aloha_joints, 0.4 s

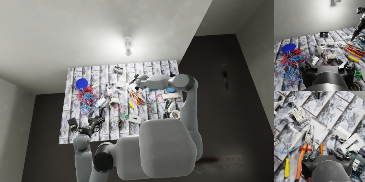R joints 34 80 -105 77 135 -33 20, 540 9 64, 17 13 -98, 60 -80 0, 28. L joints 117 -68 -73 -137 -24 34 32, 296 334 221, 78 -22 -58, -27 -96 -1, 89. Camera 53 41 1354, 33 -1 -94, -7 -100 -1
[2.047, -1.185, -1.276, -2.385, -0.425, 0.585, 0.550, 1.00, 0.592, 1.389, -1.834, 1.342, 2.364, -0.572, 0.355, 0.32]

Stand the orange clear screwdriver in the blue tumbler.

[2.047, -1.185, -1.276, -2.385, -0.425, 0.585, 0.550, 1.00, 0.531, 1.418, -1.845, 1.282, 2.338, -0.552, 0.335, 0.33]
